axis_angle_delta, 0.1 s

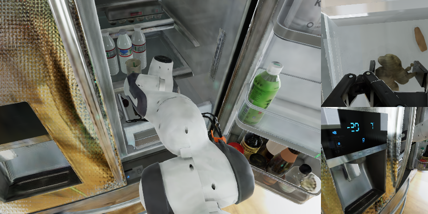R 722 -13 45, -2 21 -98, 100 -2 -2, 61. Camera 132 108 817, 64 -20 -74, -28 -96 1

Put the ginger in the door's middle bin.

position: 0.3 0.3 0.2; rotation: 0.88 -0.48 -0.09 0.7; gripper: 2.0
